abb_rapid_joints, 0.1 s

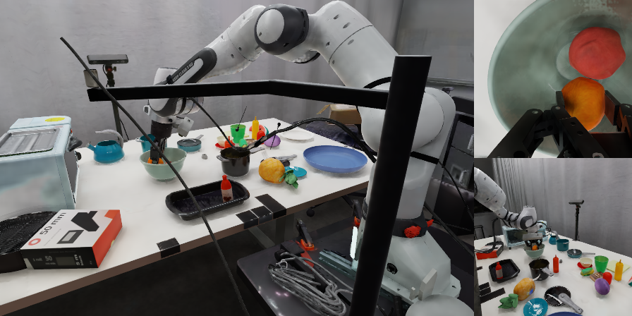R joints 13 48 16 -83 -6 141 -33, 684 352 58, 11 19 -98, -87 49 -1, 47. Camera -338 570 485, 82 -44 -38, -48 -88 0
MoveAbsJ [13.2,48.0,15.5,-83.2,-5.6,140.9,-33.3], vmax, fine, tool0;
g_MoveTo 47.2;

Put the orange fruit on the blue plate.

MoveAbsJ [12.7,41.7,16.2,-83.3,-4.2,133.7,-33.3], vmax, fine, tool0;
g_MoveTo 7.1;
